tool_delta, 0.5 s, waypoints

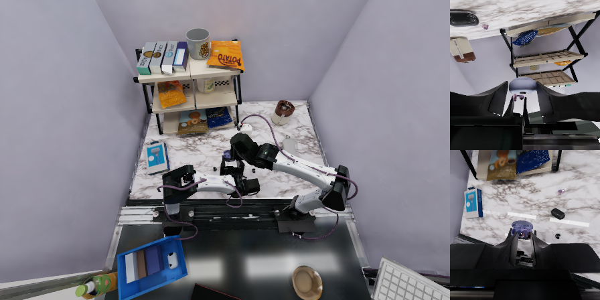R 46 738 416, -31 63 71, 95 21 23, 27. L 24 799 403, -18 38 91, -98 -15 -13, 63. Camera 964, 0 87 49, 100 0 0

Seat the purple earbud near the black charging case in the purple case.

R479502518499498500495 L500500500500500500459
